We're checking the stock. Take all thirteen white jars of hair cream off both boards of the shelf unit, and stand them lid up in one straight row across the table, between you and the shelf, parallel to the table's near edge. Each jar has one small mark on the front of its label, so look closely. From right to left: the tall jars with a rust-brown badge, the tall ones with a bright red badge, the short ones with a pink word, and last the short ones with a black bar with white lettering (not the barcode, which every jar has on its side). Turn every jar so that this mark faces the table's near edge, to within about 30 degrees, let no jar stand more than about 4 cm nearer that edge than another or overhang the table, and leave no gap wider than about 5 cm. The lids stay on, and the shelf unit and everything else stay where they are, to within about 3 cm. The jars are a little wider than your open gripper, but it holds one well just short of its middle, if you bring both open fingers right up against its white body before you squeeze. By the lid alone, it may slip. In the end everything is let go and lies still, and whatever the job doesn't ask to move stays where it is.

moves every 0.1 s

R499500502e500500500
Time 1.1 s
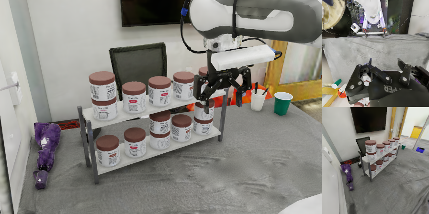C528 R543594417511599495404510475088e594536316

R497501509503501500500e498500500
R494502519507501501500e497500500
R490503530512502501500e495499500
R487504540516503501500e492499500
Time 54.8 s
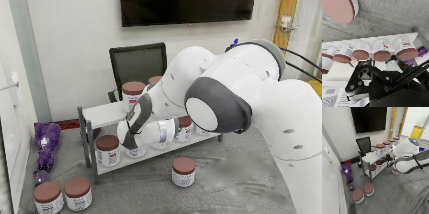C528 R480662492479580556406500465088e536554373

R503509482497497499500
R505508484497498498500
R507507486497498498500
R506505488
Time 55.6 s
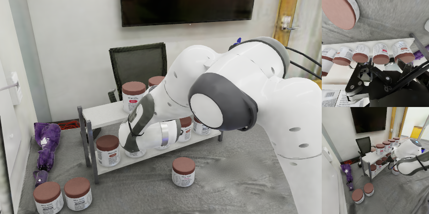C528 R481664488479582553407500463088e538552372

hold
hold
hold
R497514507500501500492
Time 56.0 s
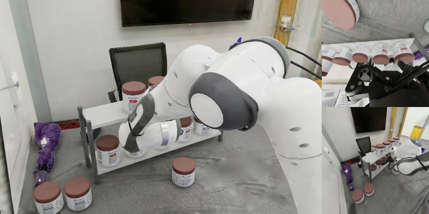C528 R481664488479582553407500462088e538552372

R494527514500501500492
R492538520500501500494
R491545530501501500506
R489548538503501500506
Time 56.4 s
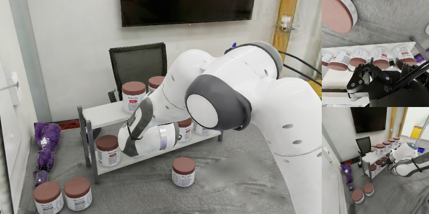C528 R480672489479584550408500462083e536556377

R487548541504501501506
R485540544504501501500
R483533545504501501500
R483522543503501501500
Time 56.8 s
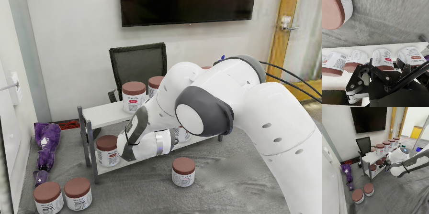C528 R477682497479583552408501462086e533565385

R484516539503501502500
R487513528
R491511520
R493511514
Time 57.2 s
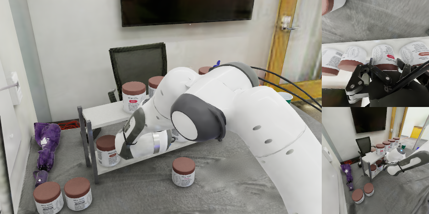C528 R475683503479582553408501462086e531570388

R495511511
R495511510
R496510509
R497509507500501500460
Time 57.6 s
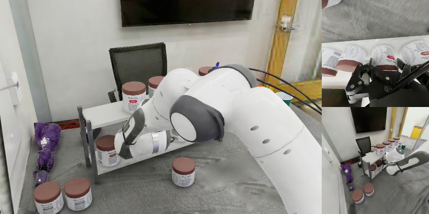C528 R474684505478582553408500462086e531571389

R498507504500501500460
R499505503500501500460
R501505501
R504497494
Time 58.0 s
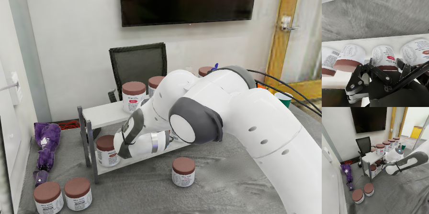C528 R473684506478582554408500462086e530572389

R506488487
R508481482
R510474476
R510474476
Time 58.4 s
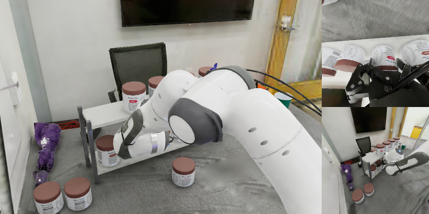C528 R473684504479582554407501462086e530572388

R509474479
R508475483
R507475487
R507475489
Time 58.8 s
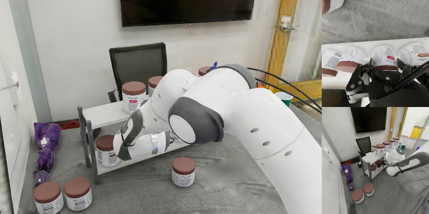C528 R474684502479582553408501462086e530570387

R507475490
R505475491
R503477494
R502482496
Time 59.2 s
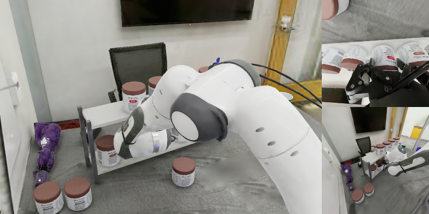C528 R475679500479582553408501462086e531567384

R502489499
R501496500
hold
R499503503
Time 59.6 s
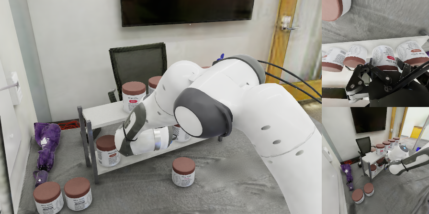C528 R476677499479582553407500463086e532564383

R498502503
R497502504
R497502504
R497502504
R497502504
R497502504
R497501504
R497501504
R497500504
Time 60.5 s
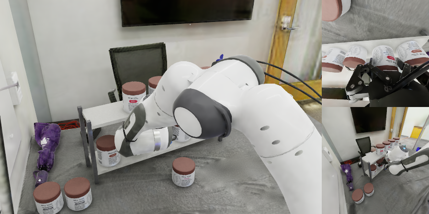C528 R476678499479582553407500463086e532565383

R498500503
hold
hold
hold
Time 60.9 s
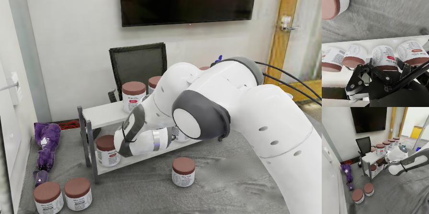C528 R475678500479582554407501463086e532565383

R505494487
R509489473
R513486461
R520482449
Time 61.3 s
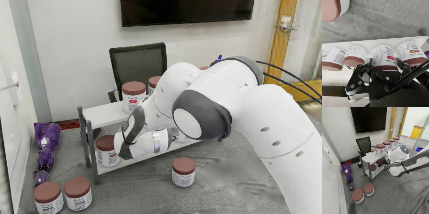C528 R475676497479581555407501462086e532563381

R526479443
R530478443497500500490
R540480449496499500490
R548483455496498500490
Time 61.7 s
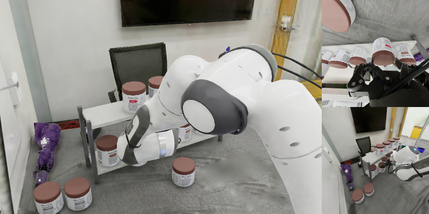C528 R480670487478579557407501463071e536555375

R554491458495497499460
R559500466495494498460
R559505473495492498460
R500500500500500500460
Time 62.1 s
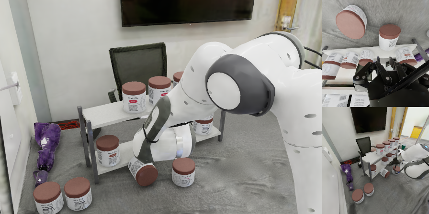C528 R493668484477580556407499462035e546548377

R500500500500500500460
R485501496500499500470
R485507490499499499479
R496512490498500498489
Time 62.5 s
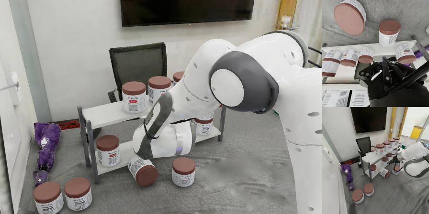C528 R490665485474578557408498462001e548548377

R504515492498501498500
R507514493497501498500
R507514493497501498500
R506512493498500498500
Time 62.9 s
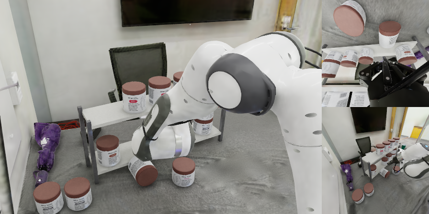C528 R491667485476578557407498463000e546548377

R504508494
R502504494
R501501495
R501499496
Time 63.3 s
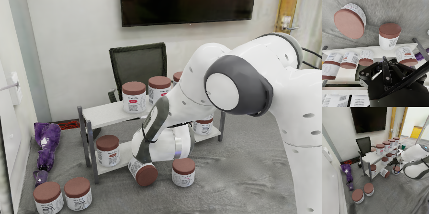C528 R491669484476579556407499463000e546549377

R502499497
R502499498
R502498498
R501498498
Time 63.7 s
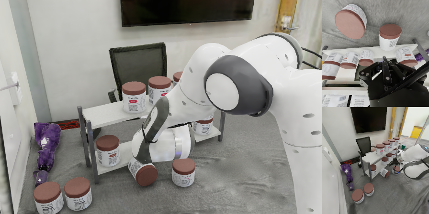C528 R491669483477579556407499462000e546549377

R501497498
R500497499
R500497499
R500498499
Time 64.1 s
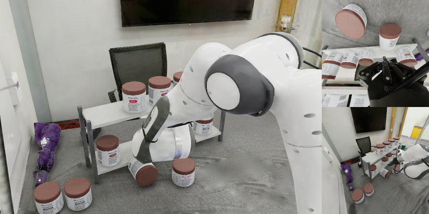C528 R491668483476579556407499462000e546549377

hold
hold
hold
hold
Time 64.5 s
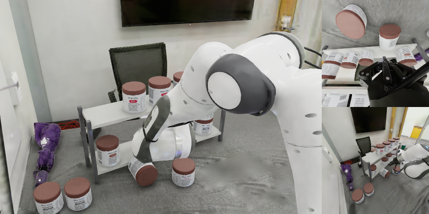C528 R492668483476579556408499462000e546548376

hold
R491503496504499494540
R483504493509497489540
R474508489514495484540
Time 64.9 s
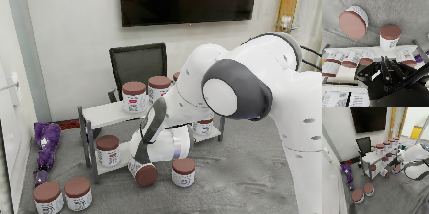C528 R491668481480579557408505461016e542550371

R466512488517494482540
R465516492520494481540
R467516499521494480540
R470515506522495481540
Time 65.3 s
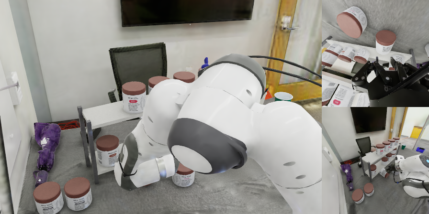C528 R483673473489575566414526456053e525560353

R471513510521496484540
R473511512519497487531
R476510512517497490521
R478508512514497492512
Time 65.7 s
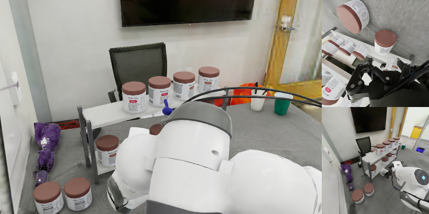C528 R479677471496566575421544457087e513577339

R481507511512498494500
R482506510510498495500
R482505508510498496500
R481505506509498497500
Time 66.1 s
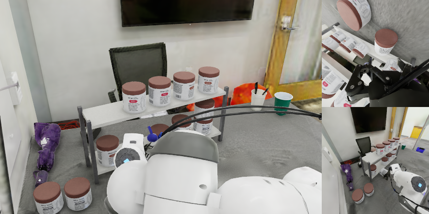C528 R477679472499562579425552459088e510587333

R481506505509498497500
R483505505508499498500
R485503506506499500500
R486501506505499501500
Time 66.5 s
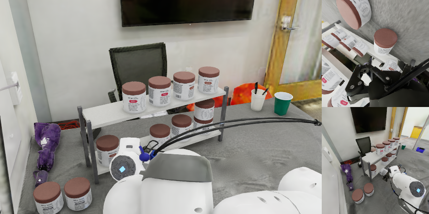C528 R476680471500559581427556460088e509593329

R487500507504499501500
R487499507504499502500
R487500506504499502500
R489501505503499502500
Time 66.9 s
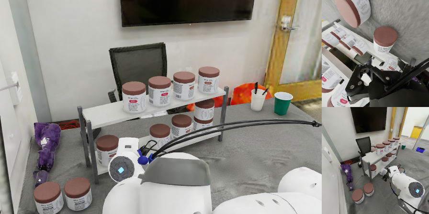C528 R474680472500557582427556461088e509595329

R493502504
R496501503
R498500502
R499498502
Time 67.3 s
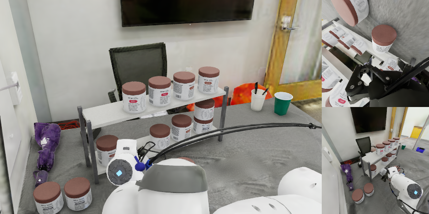C528 R473681473499556583427556461088e508597329

R500498501
hold
hold
hold
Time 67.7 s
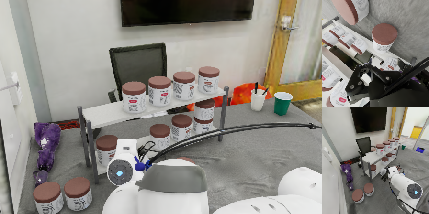C528 R473680473499555583427556462088e508598329

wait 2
R500501498
R500501498
R504513506499500500493
R508523512499500500493
R510530517499500499494
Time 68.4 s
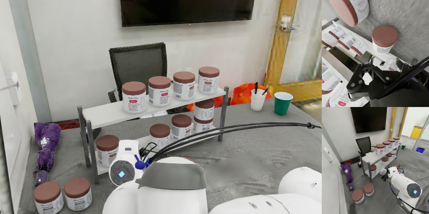C528 R475683475499556583426556462080e507598331

R507526517
R505522516500499499505
R503520513501498499505
R502520510501497498500
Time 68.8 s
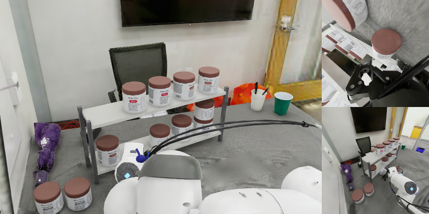C528 R477689479499556583425554462086e506600338

R502517507501497497500
R502515506500498497500
R502513505500498497500
R502513505500498497500
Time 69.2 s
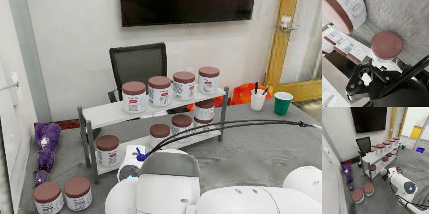C528 R479692480499556583425554462086e506601340

R503513505501498497500
R503514506501498497500
R504514506501498497500
R503512505501498497500
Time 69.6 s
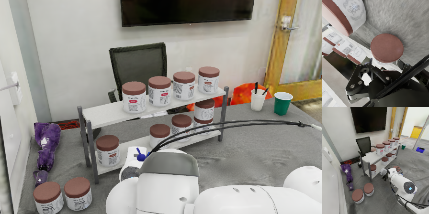C528 R480694480499556583425554462086e506602342

R501510504501498497500
R500508503500498497500
R499507503500498498460
R499506503500498498460
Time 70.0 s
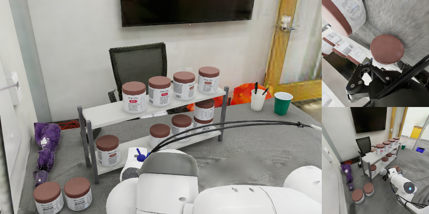C528 R480695481498556583425555462083e506603342

R500506503500498498460
R500506502500499498460
R501506502500499498460
R501506501500500498460
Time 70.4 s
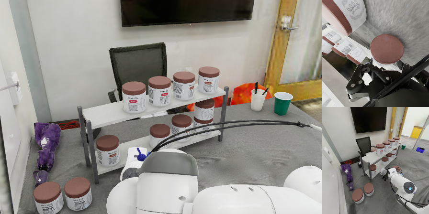C528 R480695481498556583426555461082e505603343

R501506501
R501506501
R501506501
R501506501
R501506501
R501506500
R501506500
R501506500
R502506500
R502506500
R502506500
R502506500
R501506500
R502506500
R502506500
R502506500
R502506500
R501506500499500499514
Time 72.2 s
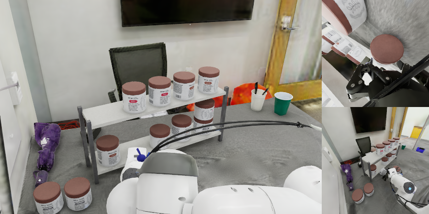C528 R479695481498555583427556461082e505603343

R502506500
R502506500
R501504500
R500501500
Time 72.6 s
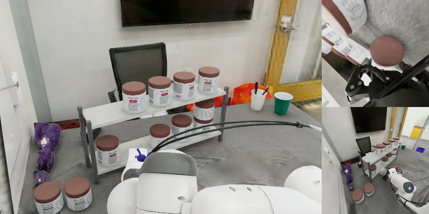C528 R481696482498556583427556461088e505604344

R497500498
R497500498
R497500498
R497500498
R497500498
R497500498
R497500498
R497500498
R497500498
R497500498
R497500498
R497500498
R498500498
R498500498
R498500498
R498500498
R498500498
R498500498
R498500498
R498500498
R498500498
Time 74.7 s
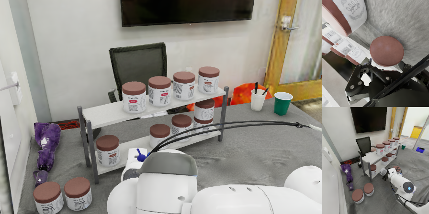C528 R480696482498556583427556461088e505604344

R499500498500501500460
R499500498500501500460
R499501497499501500460
R499501497500501500460
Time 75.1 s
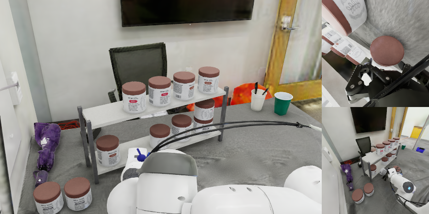C528 R480696482498556583427556461087e505604344

R499501497500501500460
R500501497
R500501497
R500501498
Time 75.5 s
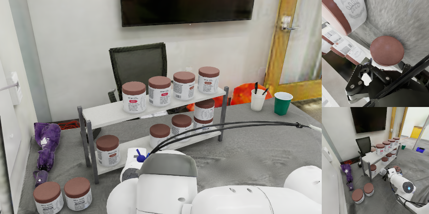C528 R480696482499556583428557461087e505604343

R501501498
R501501498
R501501498
R501501498
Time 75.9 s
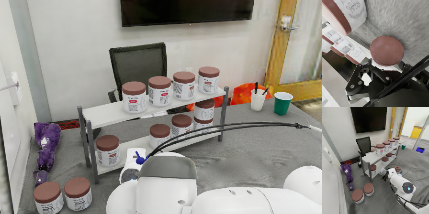C528 R479696482499556583428557461086e505605342

R501501499
R502501499
R501501499
R501501499
R501501499
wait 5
R502496497
R502491495
R504476490
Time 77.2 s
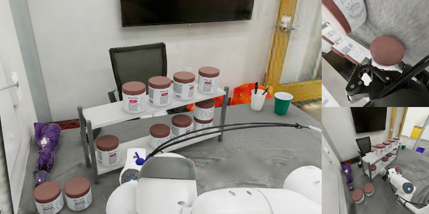C528 R479696482499556583428557461086e505605342

R505461485
R506461486
R508462491
R512465500
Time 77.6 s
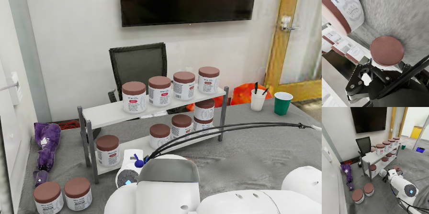C528 R477694476499557582428556460086e506602337

R515468506
R515470510
R513470510
R509473508
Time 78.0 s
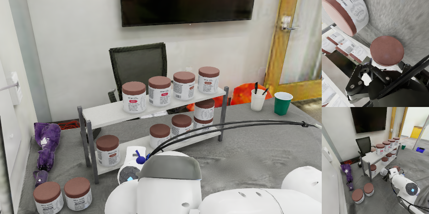C528 R481690477500556583426556462086e506599337

R503480504
R499489500500497500490
R496496498500497500490
R496501499
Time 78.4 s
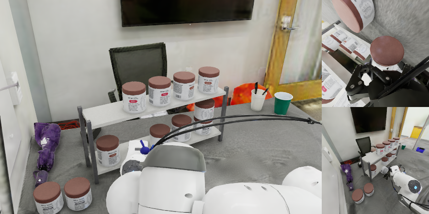C528 R482685478499556583426556462086e507595338

R497505499
R498506501
R499505502
R500502504
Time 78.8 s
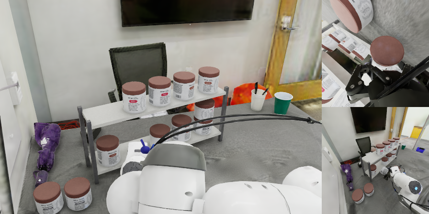C528 R481686477498556583427556461086e507595338

R499500504
R498500503
R497500502
R496500501
